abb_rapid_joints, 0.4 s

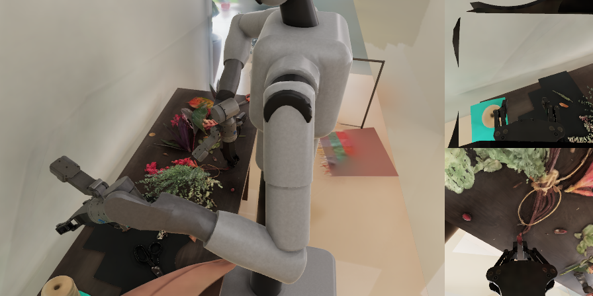R joints 64 42 -120 -114 113 46 -52, 181 -170 25, -8 -9 -99, 76 -65 0, 10. L joints 9 25 -18 -116 -9 57 -33, 461 322 231, 77 -22 -60, -27 -96 1, 72. Camera -2 744 848, 18 -76 -62, -97 -23 0
T_ROB_R: MoveAbsJ [64.0,42.3,-119.8,-113.6,113.3,46.3,-52.1], vmax, fine, tool0;
T_ROB_R: g_MoveTo 10.2;
T_ROB_L: MoveAbsJ [8.5,24.8,-18.4,-116.3,-8.7,57.2,-33.5], vmax, fine, tool0;
T_ROB_L: g_MoveTo 72.4;

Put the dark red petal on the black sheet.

T_ROB_R: MoveAbsJ [66.0,43.6,-119.1,-116.5,115.6,47.1,-54.0], vmax, fine, tool0;
T_ROB_R: g_MoveTo 5.0;
